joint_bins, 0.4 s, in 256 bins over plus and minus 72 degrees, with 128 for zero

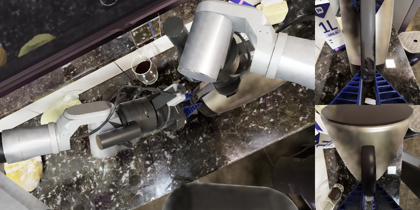R joints -109 -34 77 -83 -97 92 47, 386 -23 225, 9 -17 -98, -89 -45 0, 19. L joints 118 141 98 -129 24 12 44, 351 49 148, 38 -75 -54, -89 -46 0, 23. Camera 168 -10 984, 19 19 -96, 6 -98 -18

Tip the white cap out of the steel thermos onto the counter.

144 107 117 132 116 120 100 0 69 123 98 120 181 135 145 0
